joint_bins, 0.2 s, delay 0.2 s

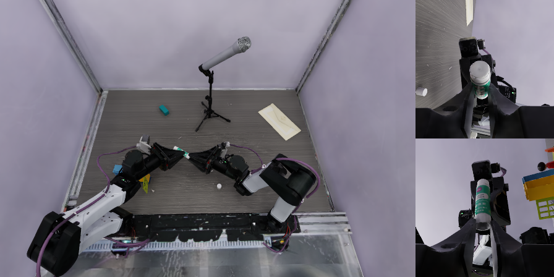R joints 45 98 22 77 -14 110, 233 33 173, 52 86 3, -29 21 -93, 19. L joints -27 57 17 28 20 -86, 243 79 179, 66 -72 -19, 13 -14 98, 19. Camera -145 -3 951, 51 -3 -86, -2 -100 2

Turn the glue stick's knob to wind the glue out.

130 114 131 110 132 57 122 127 128 127 130 126 126 0
